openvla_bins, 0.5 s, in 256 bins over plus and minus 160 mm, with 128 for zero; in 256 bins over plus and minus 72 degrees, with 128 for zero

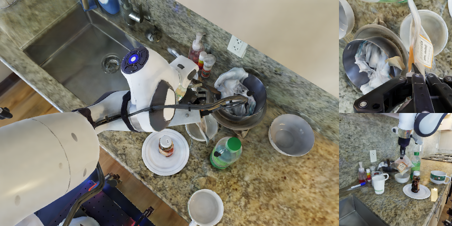R 86 -22 769, 47 26 85, -88 13 45, 2. Camera 933, 0 -37 -93

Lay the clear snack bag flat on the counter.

128 128 128 128 128 128 2
